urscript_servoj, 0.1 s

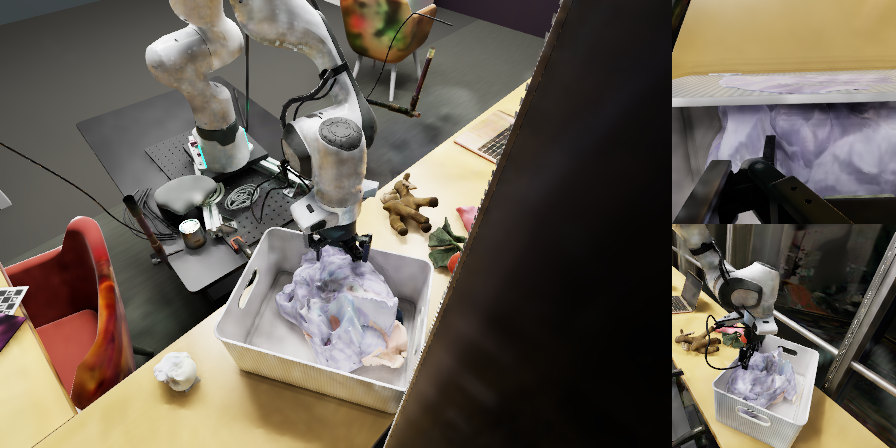R joints 13 22 -13 -123 7 143 49, 562 1 141, -2 0 -100, 80 59 -2, 76. Camera 964 -311 827, -53 41 -74, 61 79 0
servoj([0.2271, 0.3779, -0.2234, -2.1544, 0.1161, 2.4998, 0.8601])
rq_move(37)

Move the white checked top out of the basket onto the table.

servoj([0.2282, 0.3661, -0.2224, -2.1781, 0.1170, 2.5285, 0.8583])
rq_move(38)
